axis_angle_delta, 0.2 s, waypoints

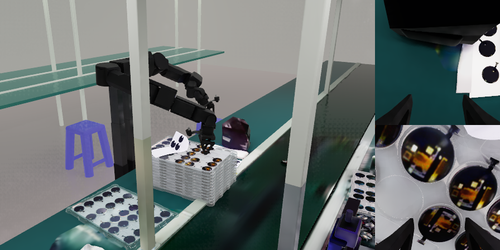R 592 -154 171, -9 -7 -99, -64 77 0, 55. L 356 317 166, 51 8 -86, 18 -98 1, 56. Camera 1376 -1470 861, -52 78 -34, 83 56 0

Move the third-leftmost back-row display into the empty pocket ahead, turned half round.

right position: -0.1 0.0 0.8; rotation: -0.45 -0.10 -0.89 0.5; gripper: 5.7
left position: -0.1 0.0 0.0; rotation: 0.01 0.55 -0.84 0.4; gripper: 5.7
